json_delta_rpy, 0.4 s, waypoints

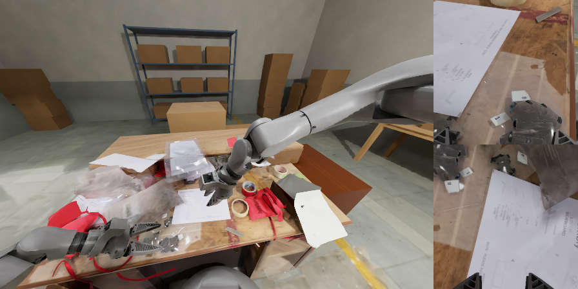R 400 58 174, 18 39 -90, 91 28 30, 35. L 305 278 49, 31 -74 -60, -92 -38 -1, 83. Base. Camera 48 22 679, 85 0 -52, 0 -100 0

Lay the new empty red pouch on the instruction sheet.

{"right": {"position": {"x": 0.1, "y": 0.1, "z": 0.0}, "rotation": {"roll": 0.0, "pitch": -0.1, "yaw": 0.0}}, "left": {"position": {"x": 14.7, "y": 53.0, "z": 102.8}, "rotation": {"roll": 9.3, "pitch": 3.8, "yaw": 9.3}, "grip": 0.70}}
